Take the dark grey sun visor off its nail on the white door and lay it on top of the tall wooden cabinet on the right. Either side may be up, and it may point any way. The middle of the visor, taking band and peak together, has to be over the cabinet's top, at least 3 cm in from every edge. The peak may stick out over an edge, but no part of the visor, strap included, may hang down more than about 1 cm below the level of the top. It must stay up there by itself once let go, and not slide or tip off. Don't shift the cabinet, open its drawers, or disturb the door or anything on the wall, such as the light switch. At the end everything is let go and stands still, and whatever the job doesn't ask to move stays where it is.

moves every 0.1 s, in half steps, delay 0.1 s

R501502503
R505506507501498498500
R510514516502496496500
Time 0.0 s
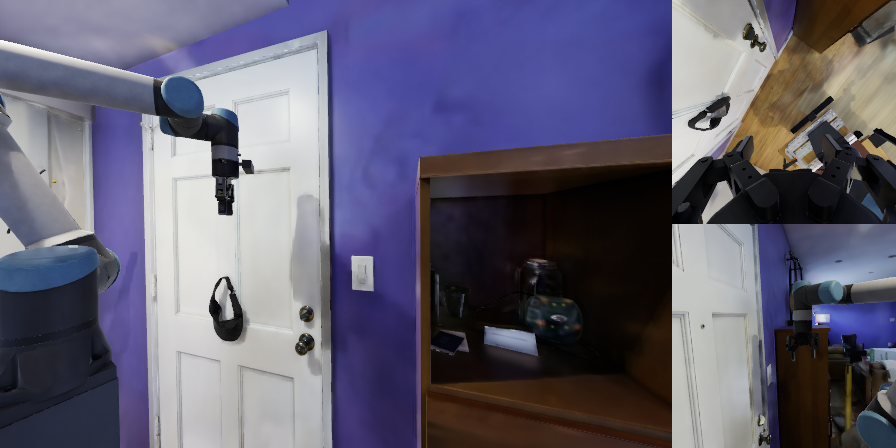C501 R420500420499600501524501403085

R517524529503492495500
R522536540504488493500
R526546551505486491500
R528558564506482488500
R529568575507480486500
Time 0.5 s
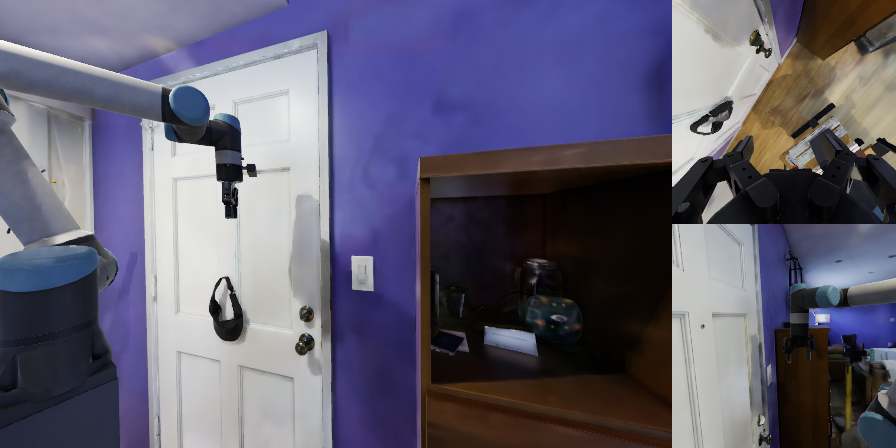C501 R423503425503600503528502404085

R528576586508476484500
R524584595510474480500
R517592603511470479500
R510598608511468479500
R499604612514468478500
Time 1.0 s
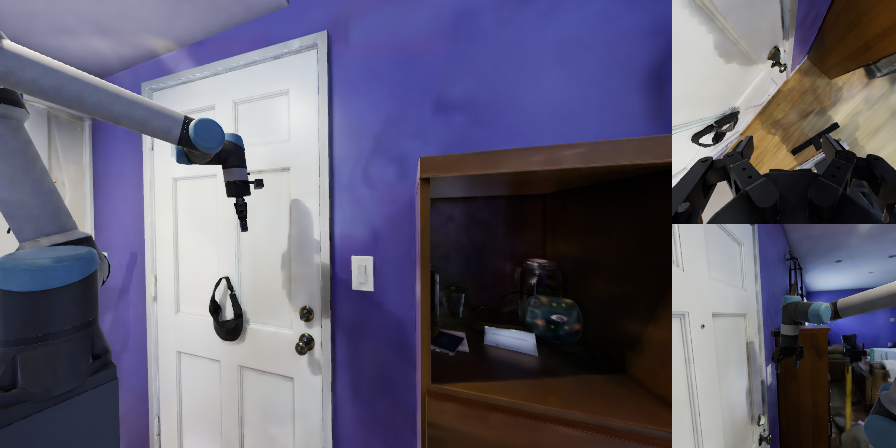C501 R428513438511599509540504408085

R489608615514466476500
R475610615516464477500
R461612613517464475500
R448610608519462476500
R433608601520462474500
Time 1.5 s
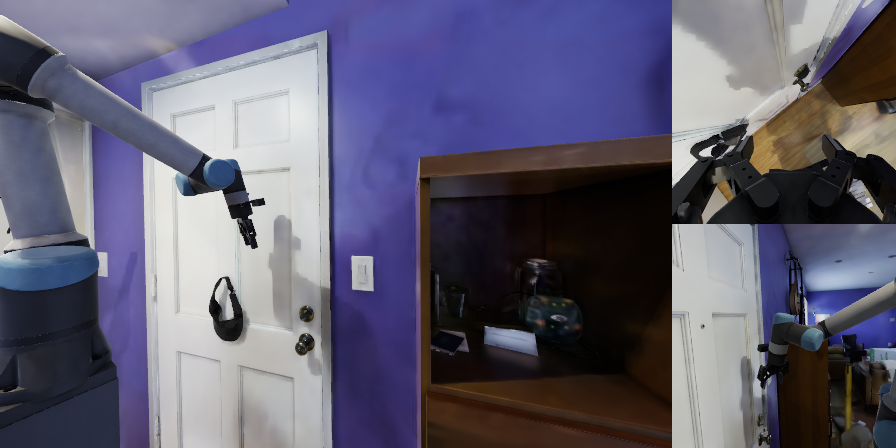C501 R427529456521596520556505417085

R420606592520462474500
R409600582522462475500
R399594570522462475500
R391588557522464478500
R385580545522464478500
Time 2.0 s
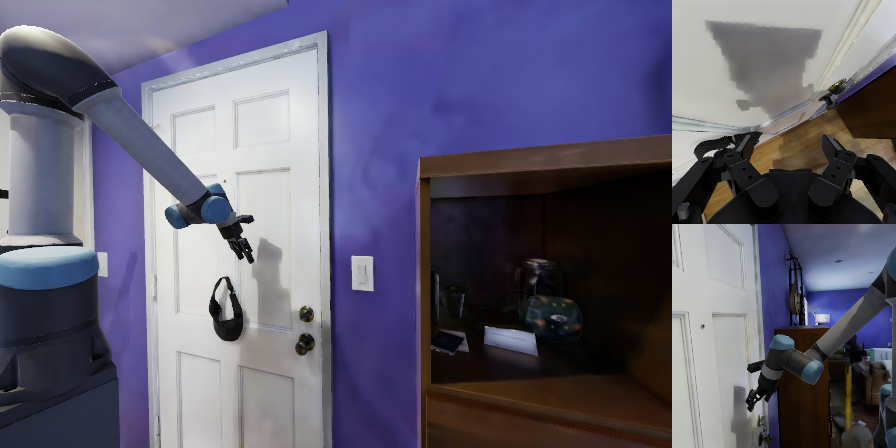C501 R417542470528590534570505429085

R380572533522464478500
R377564521522466480500
R377556509522466480500
R377546498522468482500
R382538490522470484500
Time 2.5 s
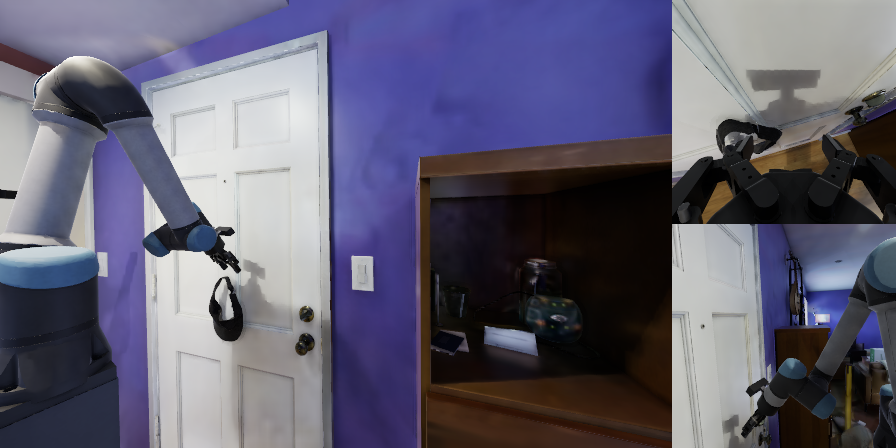C501 R398553476530580552584503445085

R388530482521472486500
R394524475519474485500
R402518473518476487500
R410514470517478488500
R421510469514480489500
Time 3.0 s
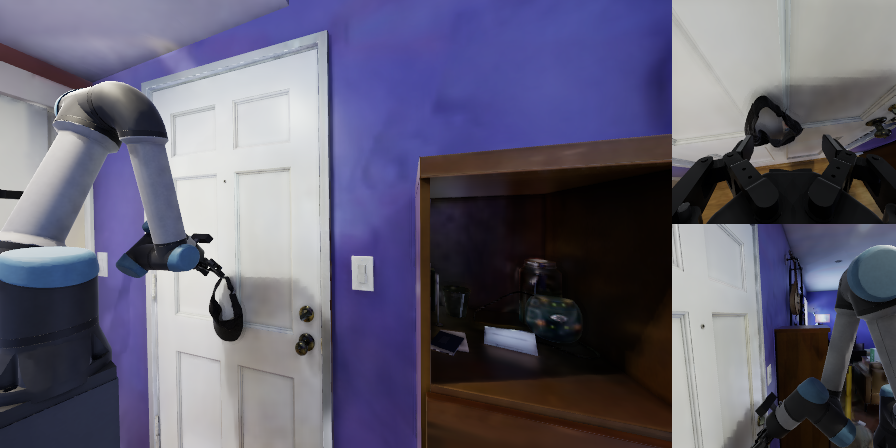C501 R382557475528571565591502458085

R432506470513482491500
R443504471510486494500
R455504475507488495500
R468504479504492496500
R479504485504494497500
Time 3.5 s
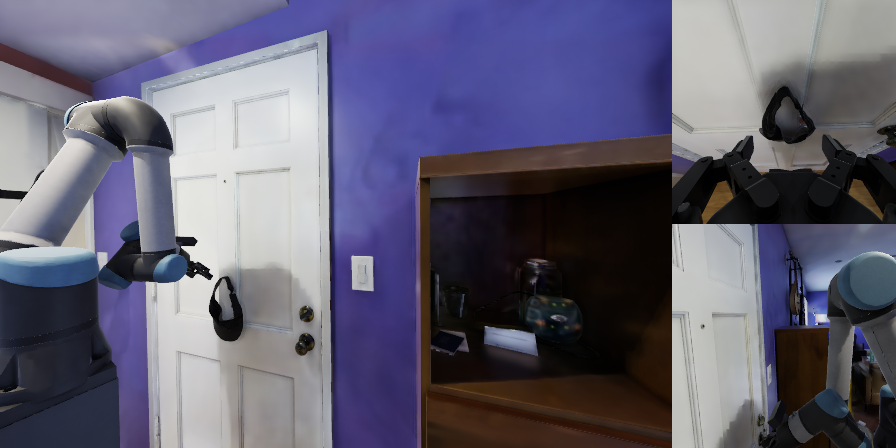C501 R372558471525565572594501466085

R488504489
R493504492
R494504495
R496504496
R496504496
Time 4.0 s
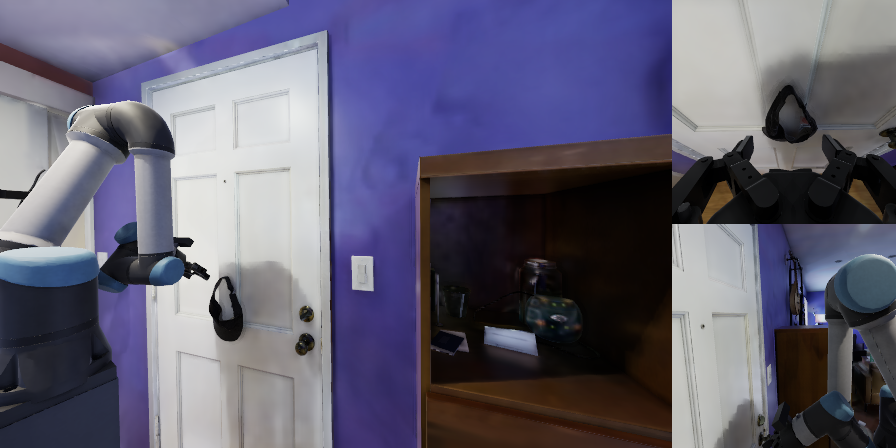C501 R370558470525563573595500468085

R497502496
hold
hold
hold
hold
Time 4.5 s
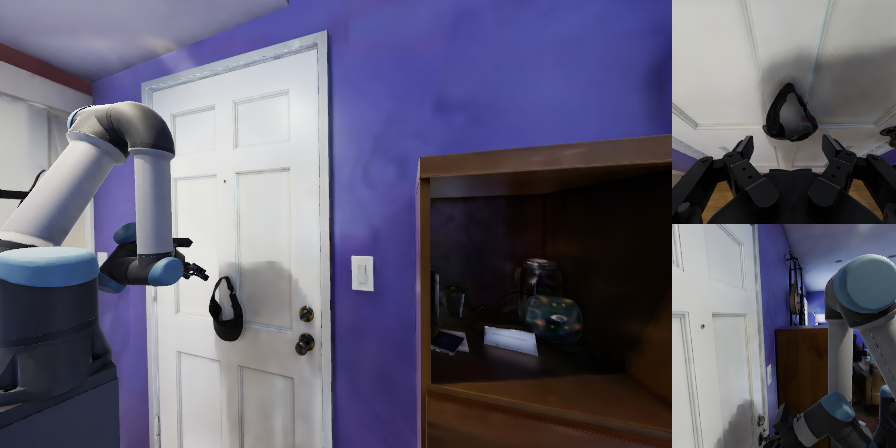C501 R370558469524564573595500468085

hold
R501506512501504503493
R501512521502506505493
R502518532503508508493
R502524537502510510490
R502524537502508510500
R501526538502510510490
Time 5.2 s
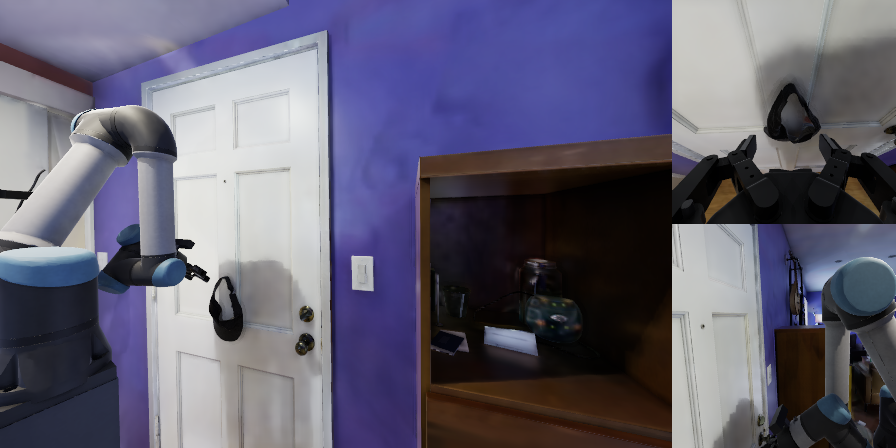C501 R370560472524564573594503466078

R501526538504510511490
R500528540504510511493
R502528541504510511493
R501528543504510509500
R501528543504510509500
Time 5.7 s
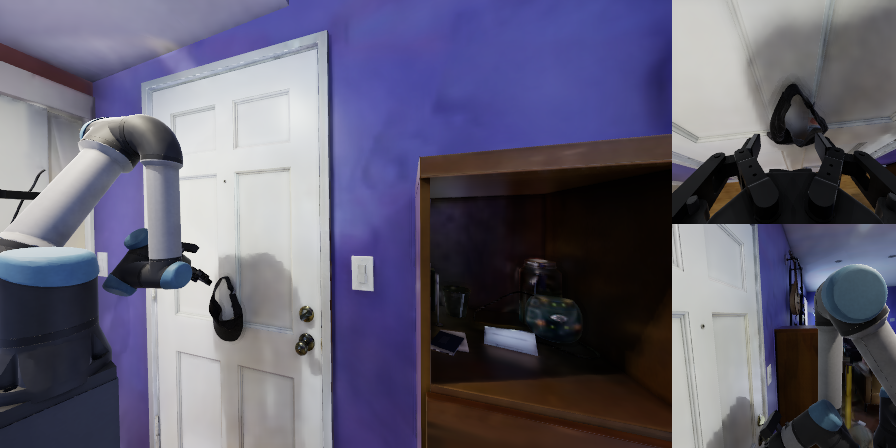C501 R370564478524564573592509462068

R501528538504510509500
R502528539504510509493
R502528539504510509493
R502528539503508508493
R503528542503508508490
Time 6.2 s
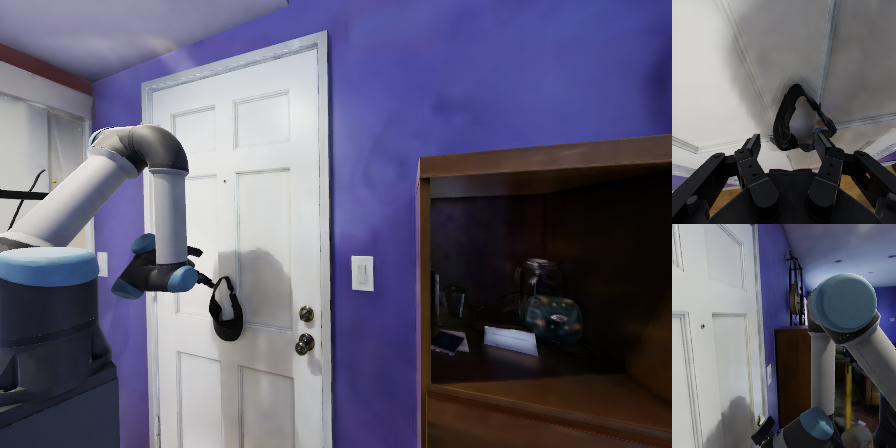C501 R370568484525564573589514457065

R502528541503508508500
R502528539503508508500
R502524532503506508500
R503522529502506505500
R505522525
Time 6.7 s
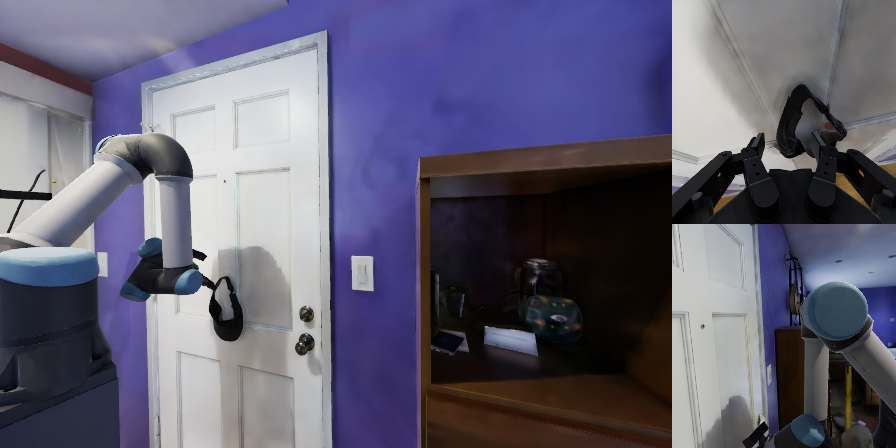C501 R370572490525564573587518455058

R506522523
R507522522
R507520522
R508518520
R506518519
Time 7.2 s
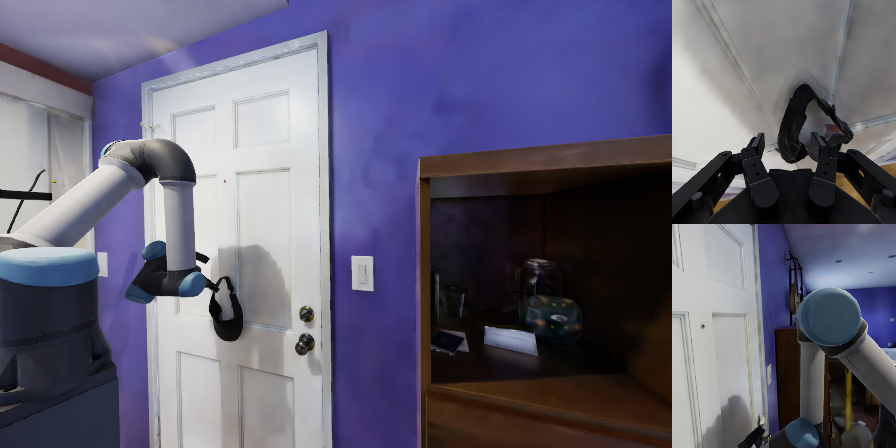C501 R370574493525564573586519454058

R506514514
R507514513
R507512513
R508512511
R508512511
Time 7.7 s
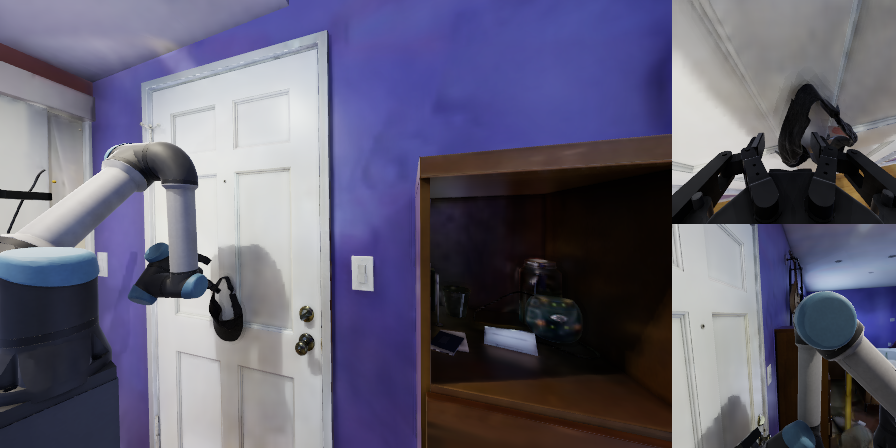C501 R371576495525564573586519454058

R508512511
R506510510
R506510510
R507510508
R507510508
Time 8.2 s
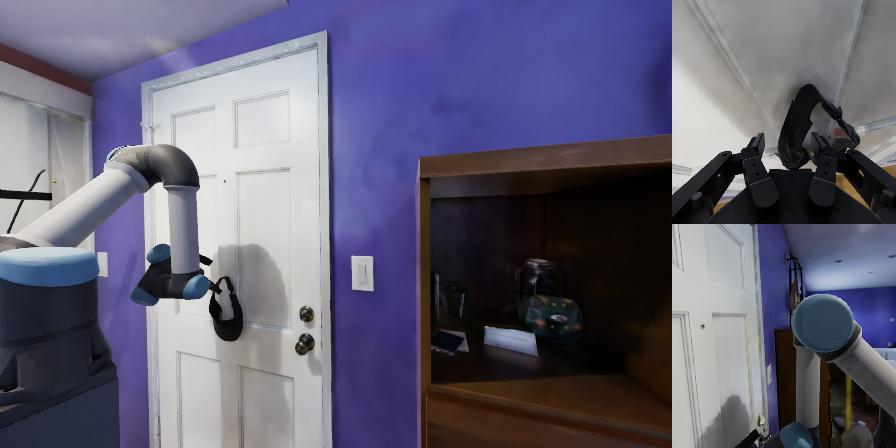C501 R371577496525564573586519453058

R505510507
R505508507
R505508507
R505508507
R507508508
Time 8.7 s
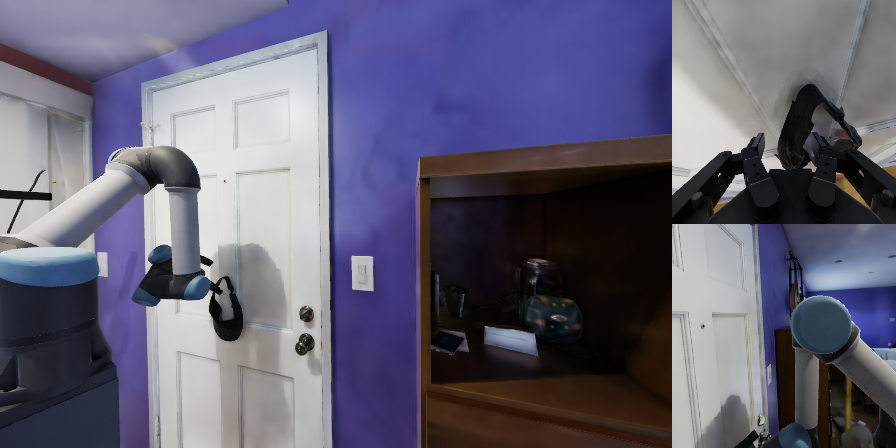C501 R372578497525564573586519453058

R507508508
R507508508
R506508505
R504506504499502502460
R505506503499502502460
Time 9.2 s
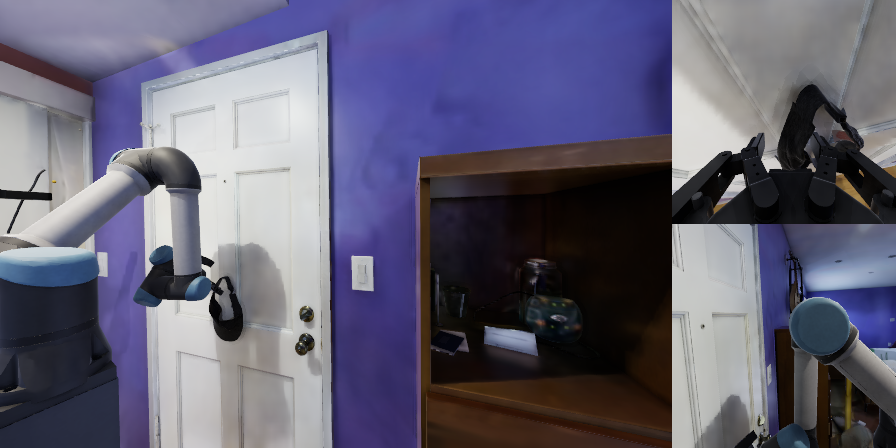C501 R372579498525564573586519453058

R504504502499502502460
R504504502
R504502502500500500460
R504502502500500500473
R502502501500500500482
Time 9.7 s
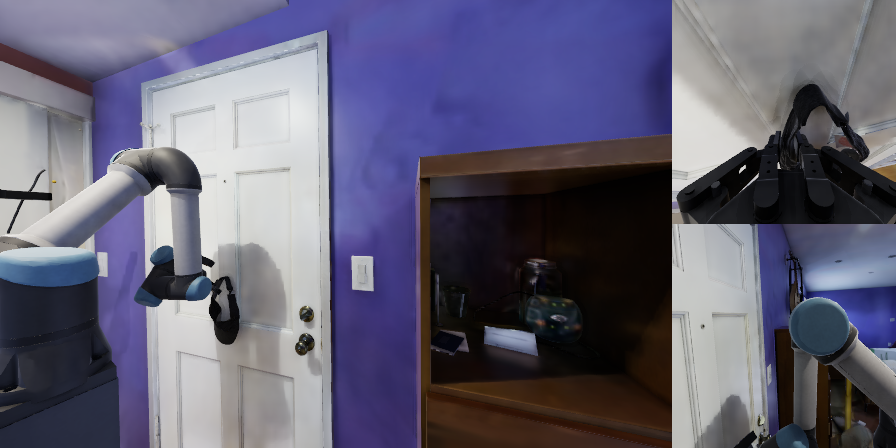C501 R372579499525565572586520453018

R500502500500500500482
R500500500500500500491
R500500500500500500491
R500498500500500500491
hold
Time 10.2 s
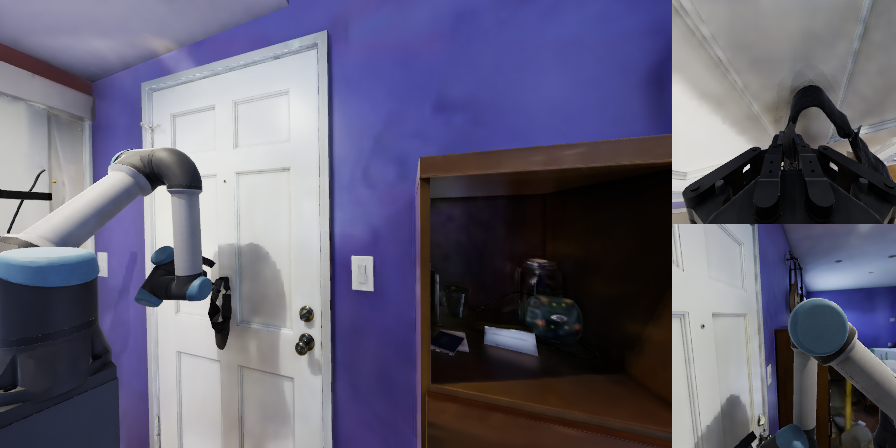C501 R373580499525565572586520453009

hold
hold
hold
hold
hold
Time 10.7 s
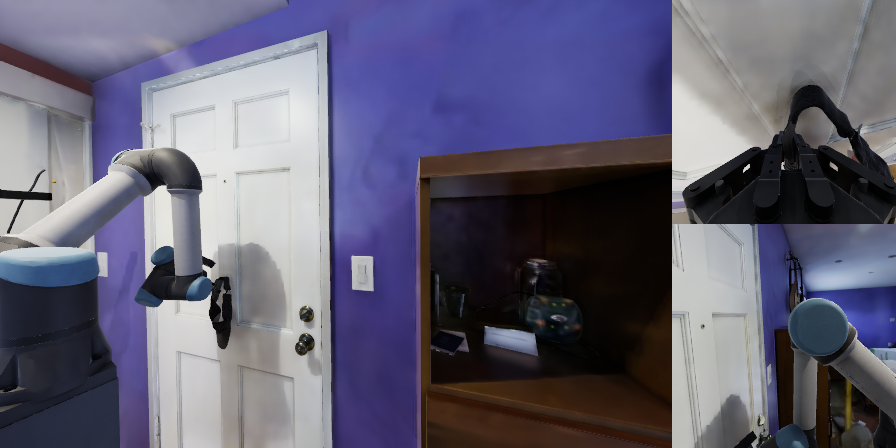C501 R373580499525565572586520453009

hold
hold
hold
R499488497
R497476496
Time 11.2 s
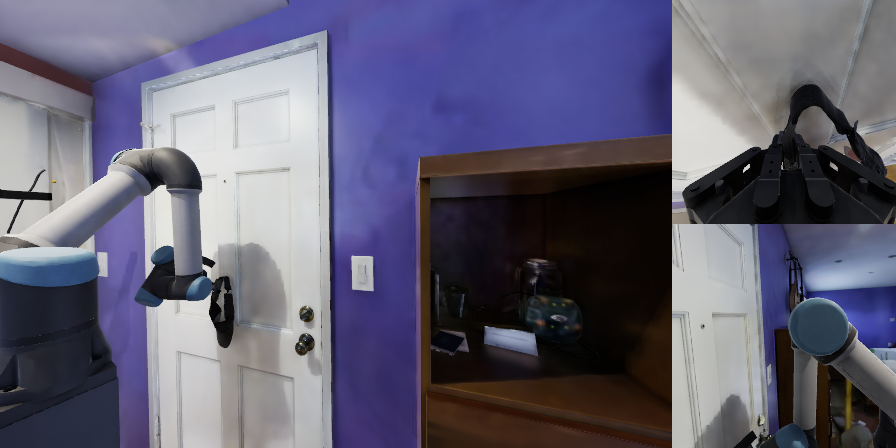C501 R373579499525565572586520453009

R497470487
R494466481
R492466476
R491470469
R489476463
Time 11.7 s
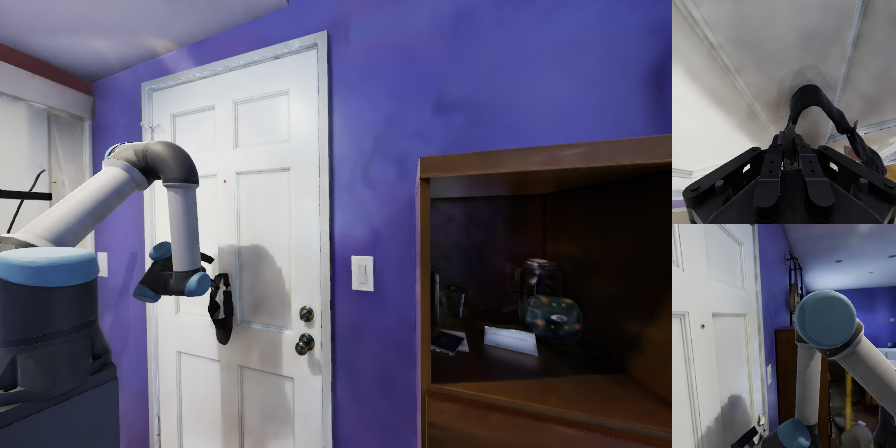C501 R372576497525565572586520453009

R489478459
R489480456
R489484463
R493482465
R497478465497500501491
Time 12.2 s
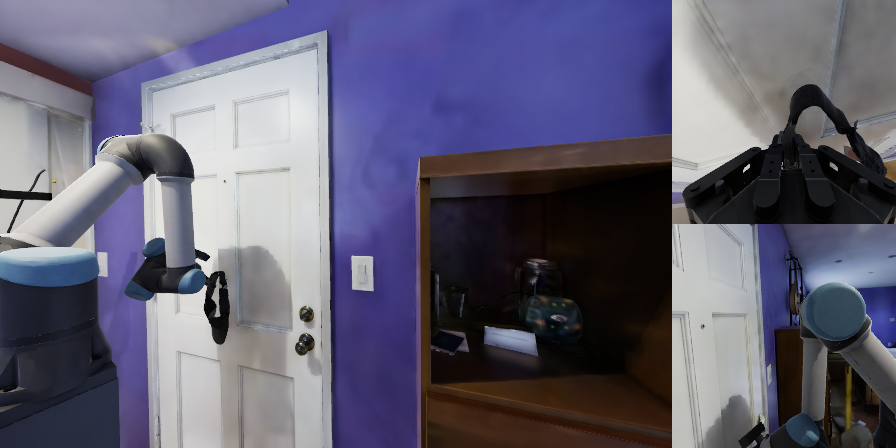C501 R371572491525565572586520453009

R500474464495502502491
R503472463493502501491
R504470462492502503491
R505470460492502503491
R506472462492502503491
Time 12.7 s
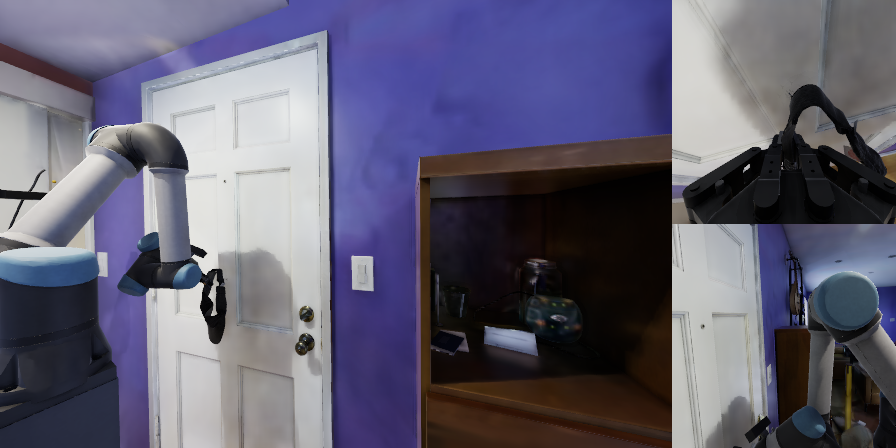C501 R371568486525567570585519452009

R507472463490502502491
R509472464490502502491
R509470464489502504491
R511470465489502504491
R512468463489502504491
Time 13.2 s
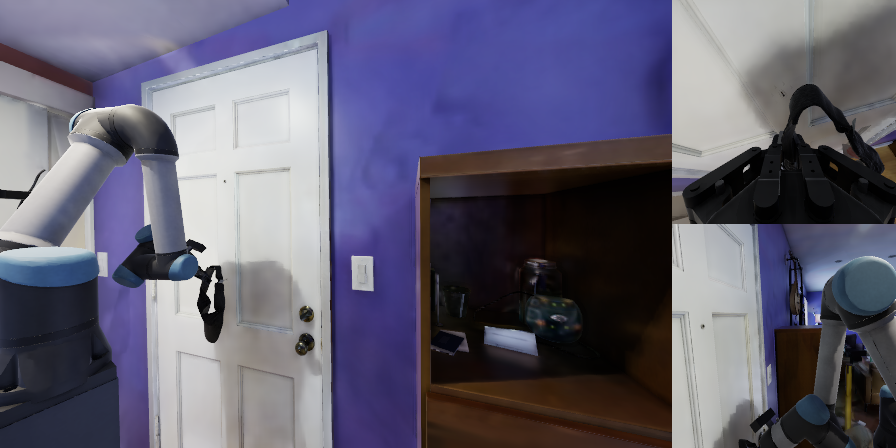C501 R372563481525570567585518450009

R512468463489502504491
R512468463487502503491
R511470465487502503491
R511470465487502503491
R511470465489502504491
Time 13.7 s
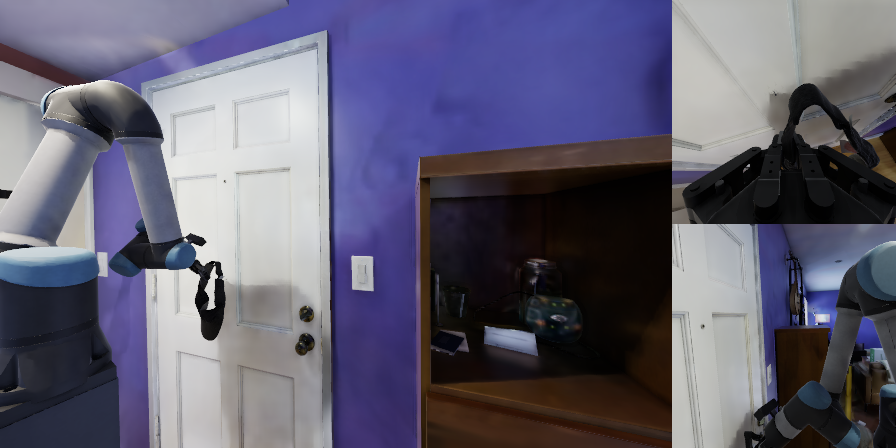C501 R374558475524575562584516448009

R511470465489502504491
R511470465489502504491
R511468465489502504491
R510468462487502503491
R510468462487502503491
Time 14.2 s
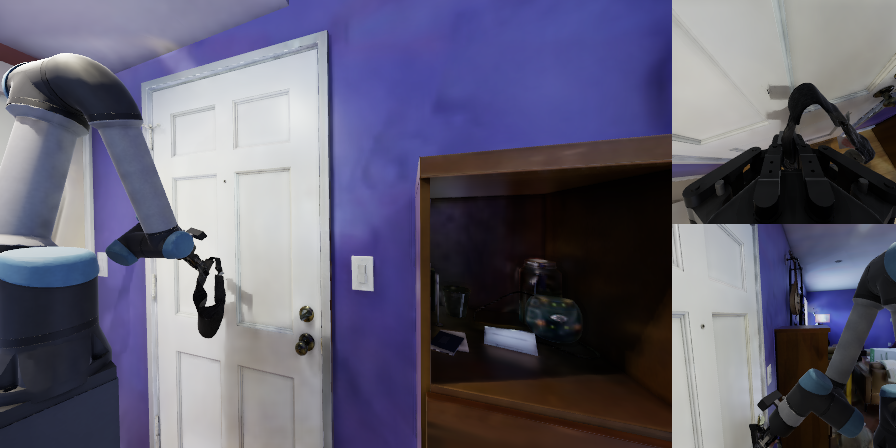C501 R375554471523578558583515446009

R511470465489502504491
R511472465489502504491
R511472465489502504491
R511470465489502504491
R511470465487502503491
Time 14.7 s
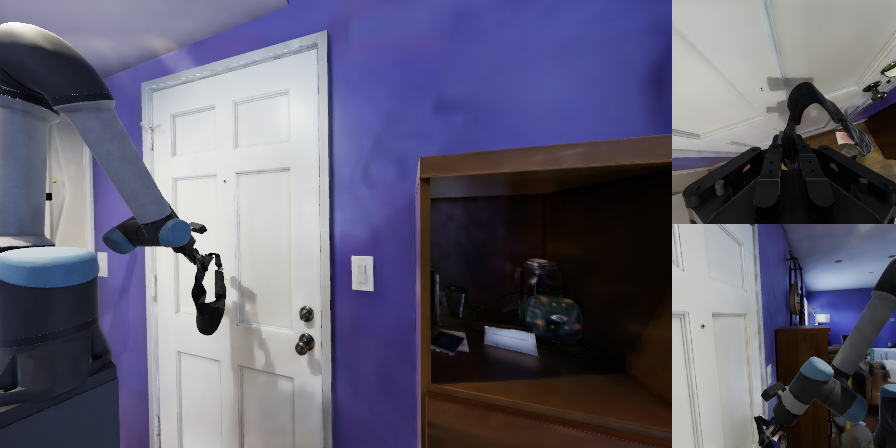C501 R377548465523582553582513444009

R511470465488502501491
R508478475493502501491
R505484485
R504490493
R502494496
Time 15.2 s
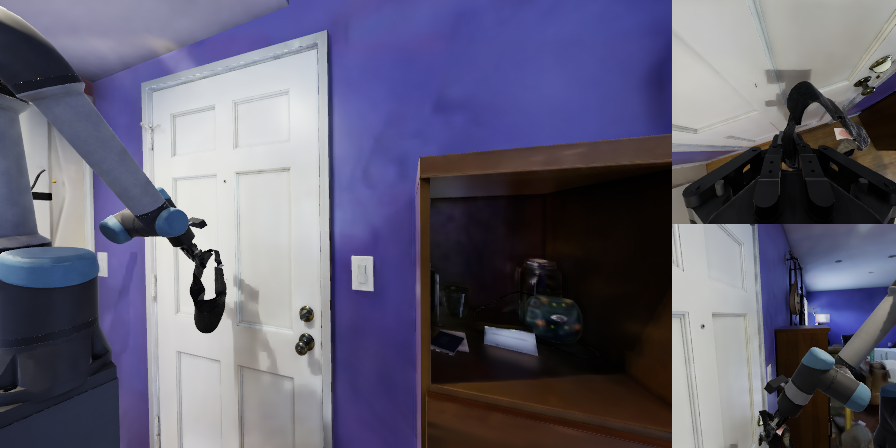C501 R378545461522584549581511443009

hold
hold
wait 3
R511496505500502500491
R542480515500508500491
R590456530503518499491
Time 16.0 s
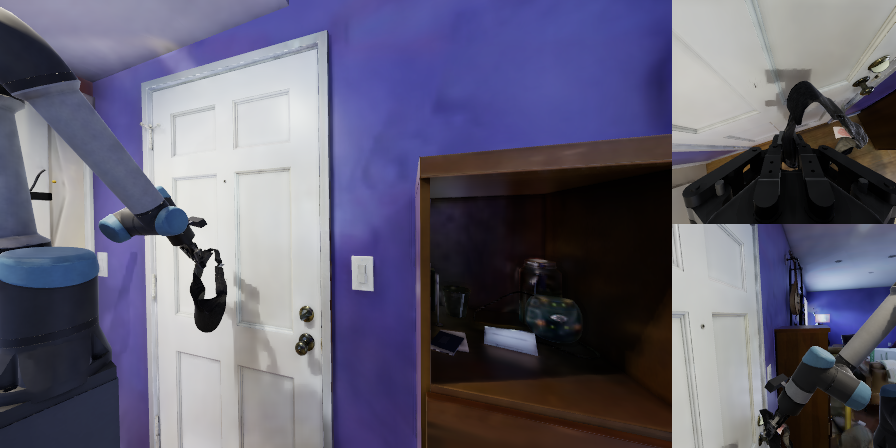C501 R379544460523585548581511443009

R652424541506532496491
R716390542509544496491
R686404531507538495491
R732376516508546493491
R776346490509556491491
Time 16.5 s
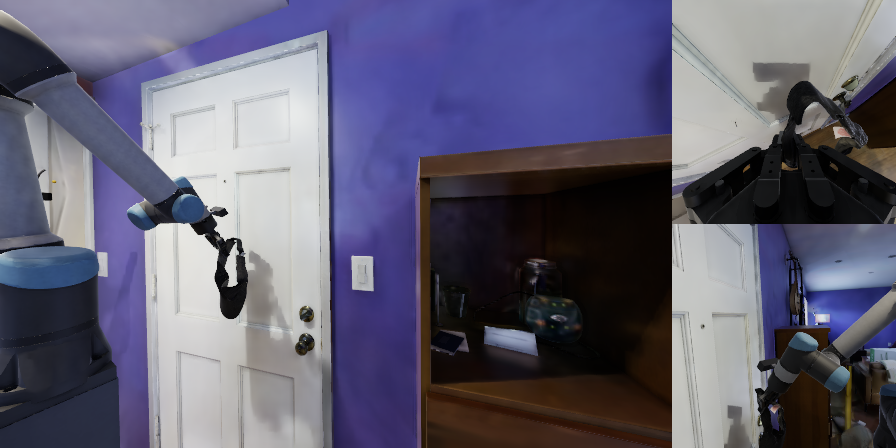C501 R401533466531583546571512431009

R730372484508546493491
R775338449509556491491
R704378451507542495491
R749340411509552491491
R686376424505540494491
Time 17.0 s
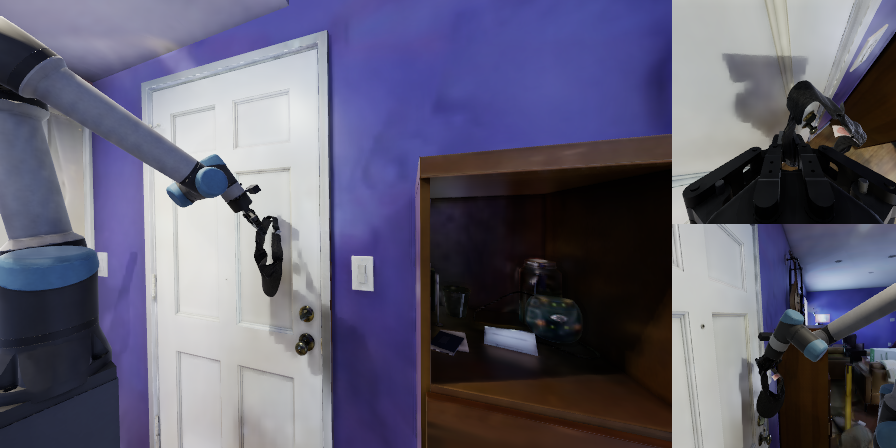C501 R435514464545580540553512416009

R730334374507552490491
R674372395504540493491
R708330341505552489491
R654368372505540491491
R678330317505552489491
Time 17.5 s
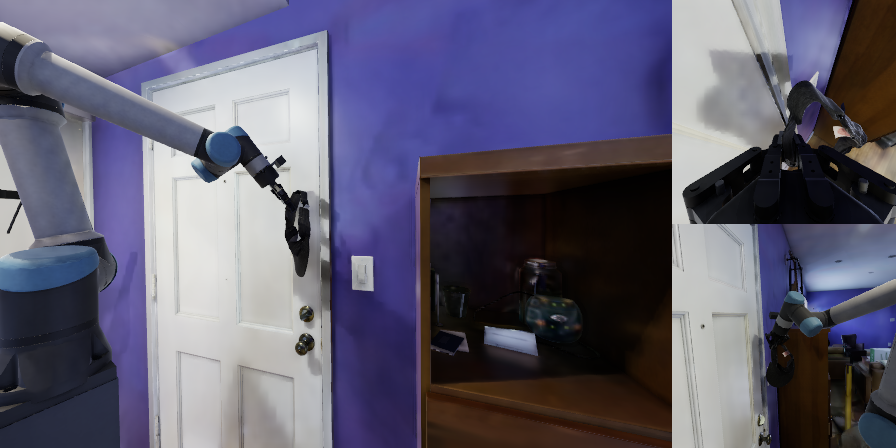C501 R469490447558576529530513406009

R630368355505540491491
R641334302504550488491
R601372345502538492491
R604344299503546490491
R573382347502536492491
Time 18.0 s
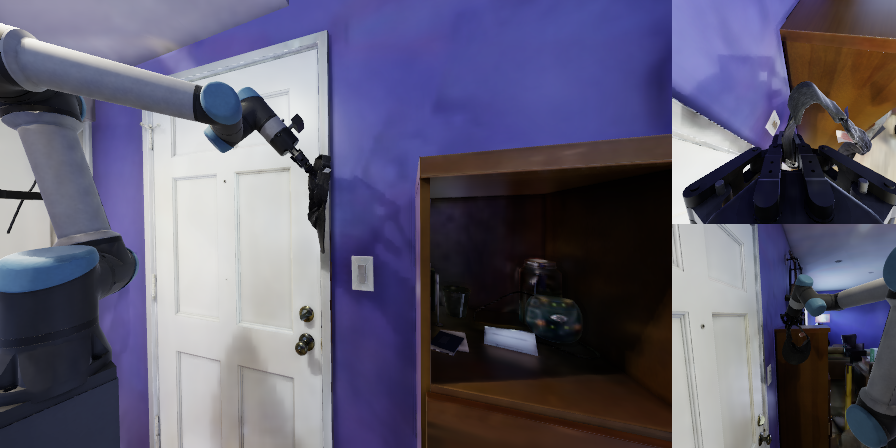C501 R490470424566573517510514402009

R571358312500542491491
R557348294501546489491
R542378333500536491491
R530378329500536491491
R515392351499532493491
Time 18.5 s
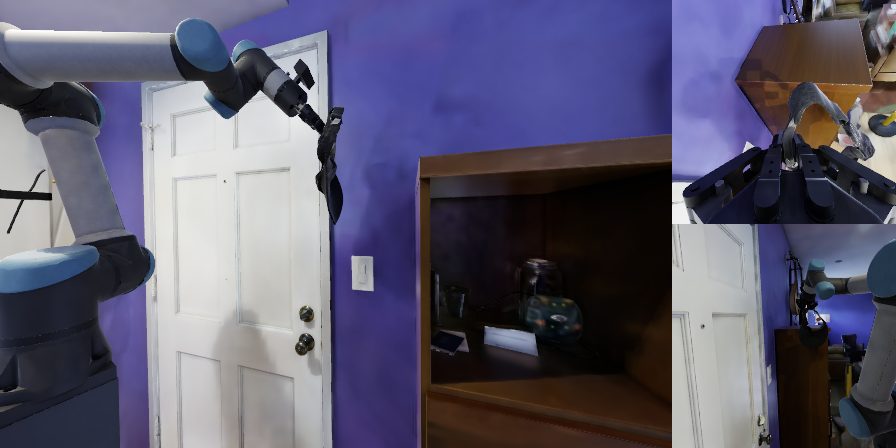C501 R502448394572569501487515402009

R508412378498526495491
R502438416500518496491
R501462449499512497491
R500480473501506498491
R499490488
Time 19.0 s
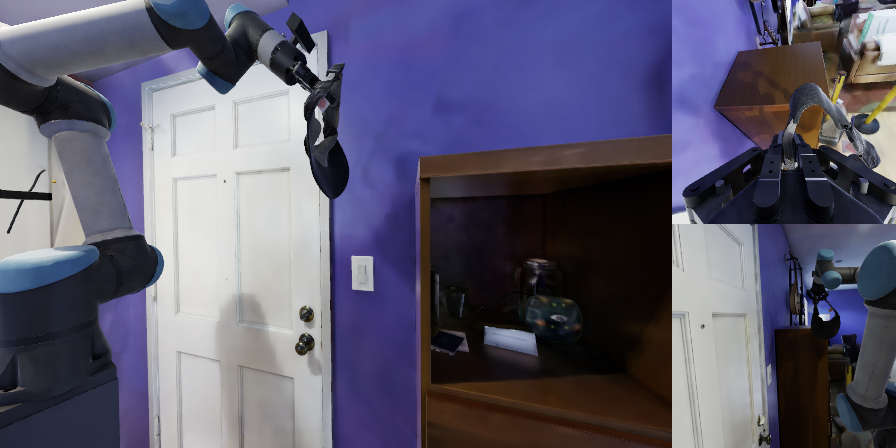C501 R503436377574567492475515404009

R500496496
hold
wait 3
R506496501499498502491
R520486497497494505491
R543472490495488511491
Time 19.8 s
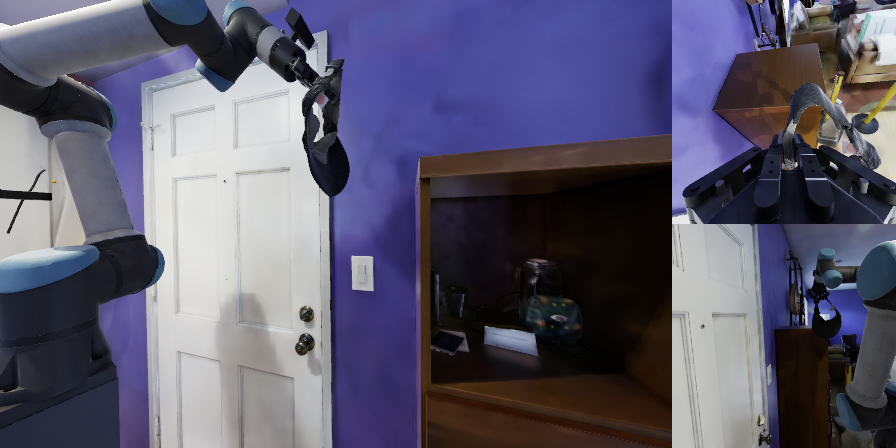C501 R503435376574567491474516405009

R568458481494480517491
R590444472494472521491
R608436463495466524491
R618432452495462527491
R620432444498460526491
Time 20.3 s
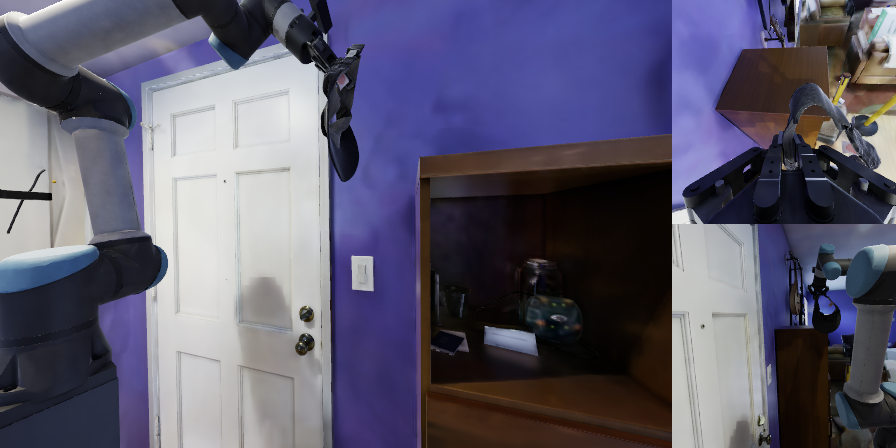C501 R512428374570572496482512402009

R614438439499458524491
R604446436503460521491
R591456441503464517491
R574468448504470513491
R555478458504478509491
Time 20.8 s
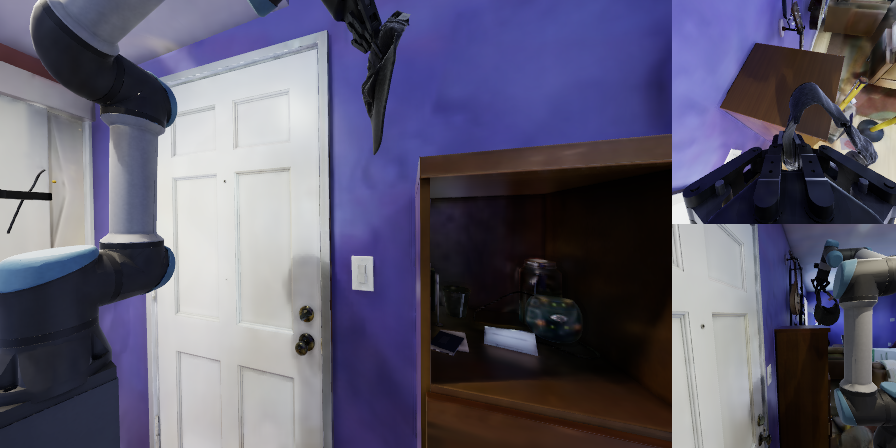C501 R529417365559580510503510401009

R535490471504486506491
R522498482503492504491
R513502491
R509504496
R505506498
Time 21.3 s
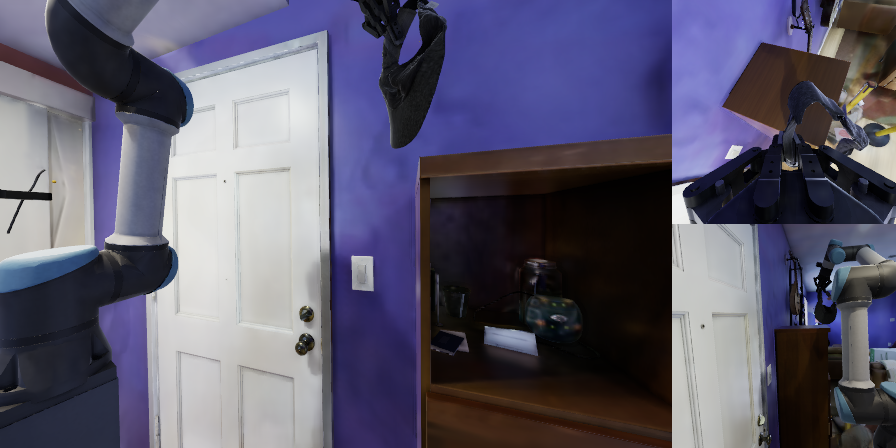C501 R534415361556581516510512401009

R505506498
R504506497
R503504499
hold
hold
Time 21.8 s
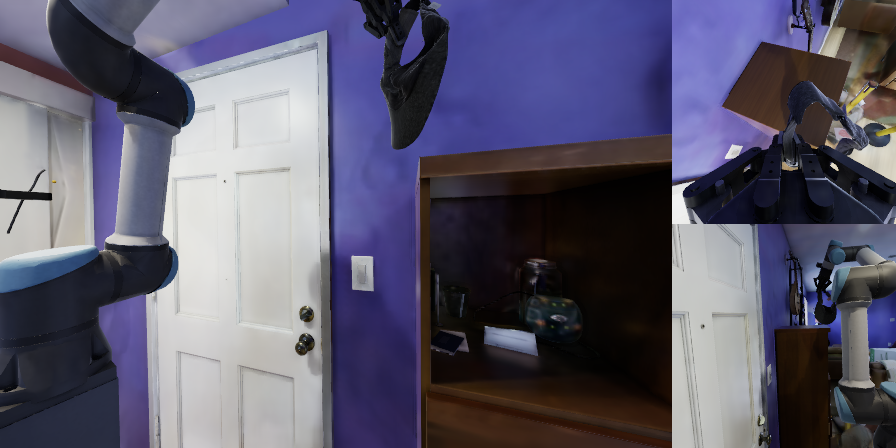C501 R535415360555582516510512401009

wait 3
R510504503
R521508506
R531512509
R539514511
R541514512
R543514513499500497491
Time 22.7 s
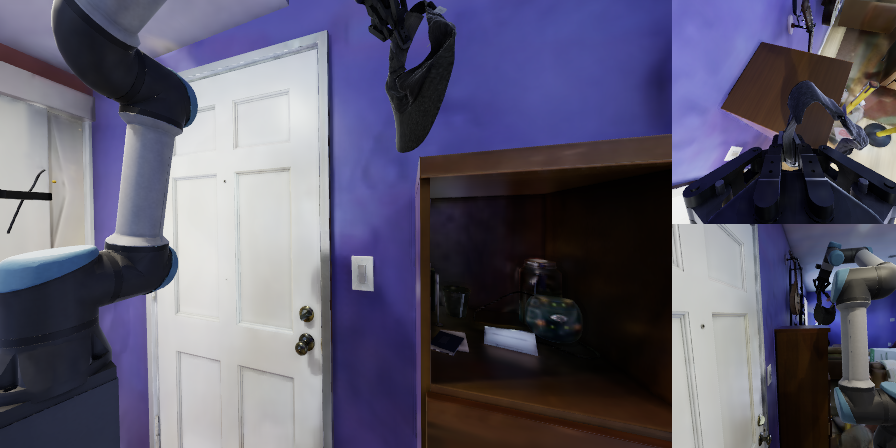C501 R538417361555582516510512401009

R543514513
R545514514
R546514515
R546514515502500496491
R546514515
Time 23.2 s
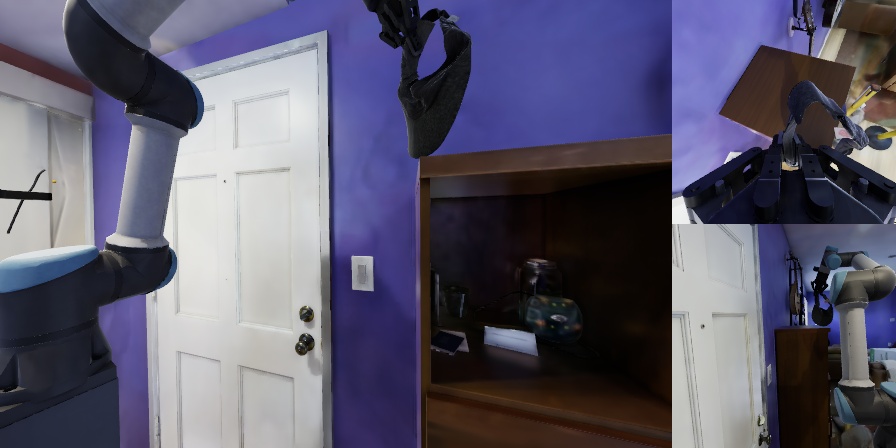C501 R545419362556581516510512401009

R546516515
R546516516
R546516516
R546516516
R546516515499498497491
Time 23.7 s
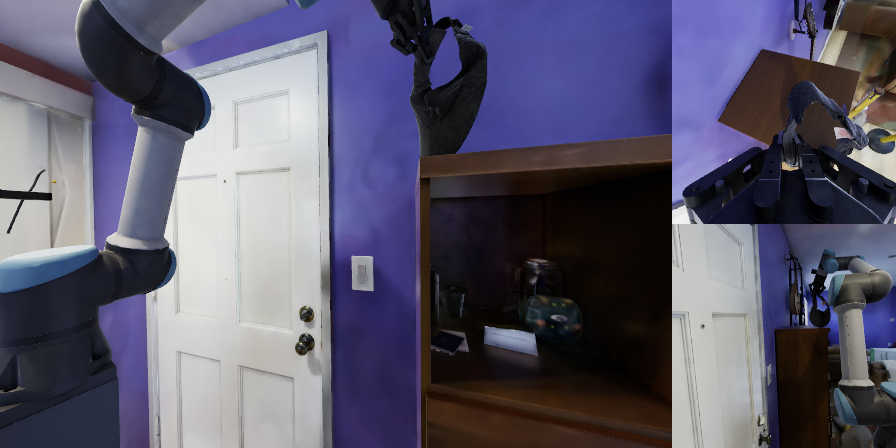C501 R551422364557581517511513401009

R546516515
R548516515
R548516515499500497491
R548516515
R546516515502500496491
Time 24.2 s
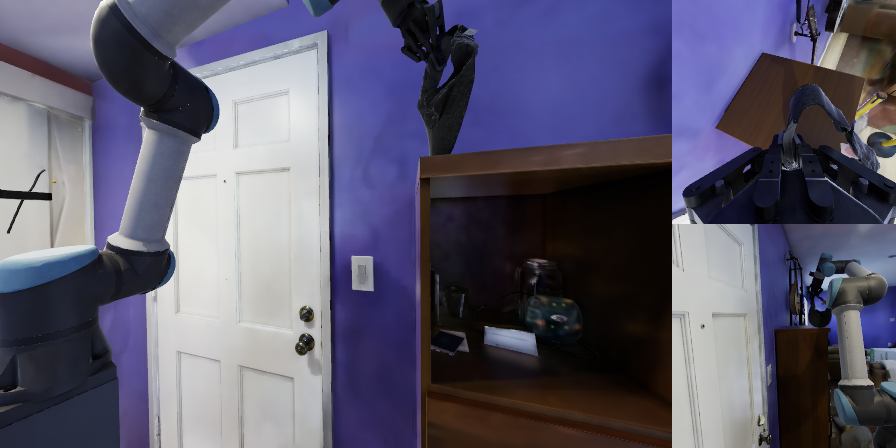C501 R558424366557580517511512401009

R546518515
R546518515
R546518515
R546518515501500498491
R546520515
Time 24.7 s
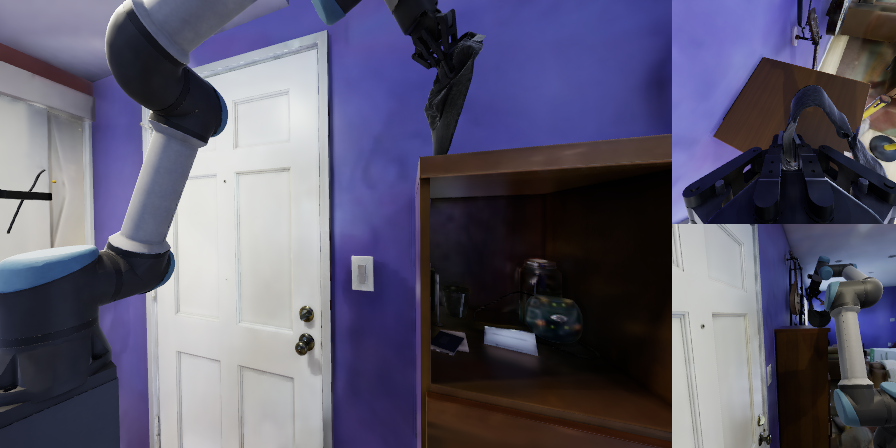C501 R564426368558579517511513401009

R546520515500500496491
R546522515
R545522514
R545524514
R545524514502500496491
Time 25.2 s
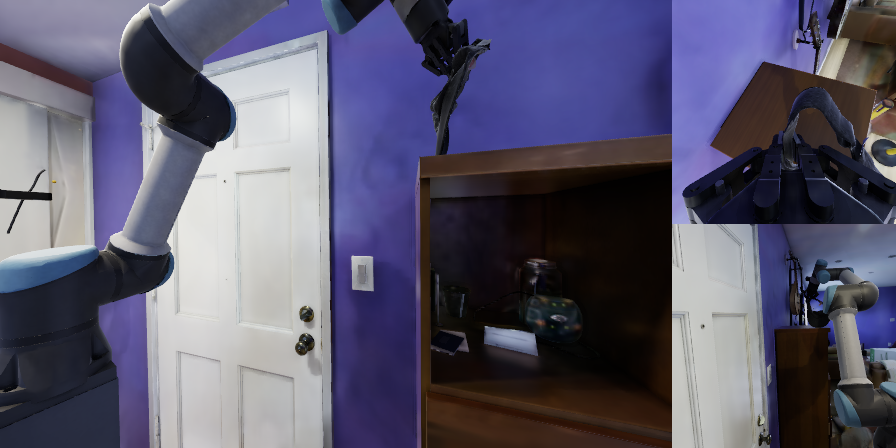C501 R572429370560578517512513402009

R545524514
R545526514
R545526514502500496491
R545526514
R545528514502500496491
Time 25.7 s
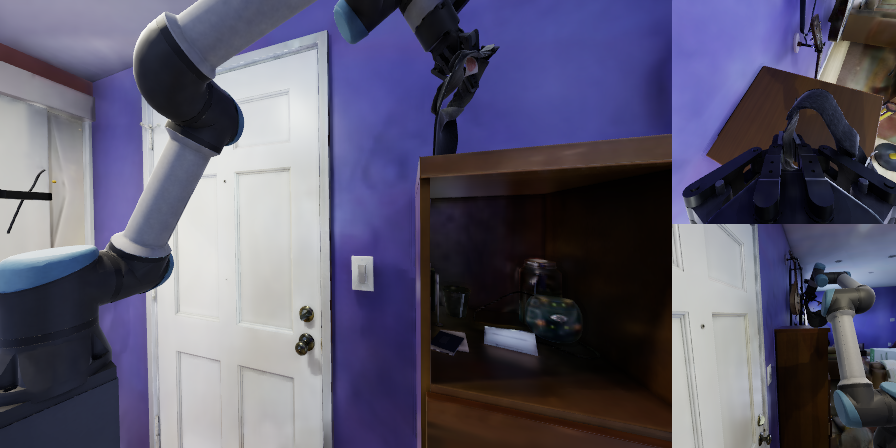C501 R578432371561577518512513402009

R545528514502500496491
R545528514500500496491
R545528514500500496491
R545528514500500496491
R543530513
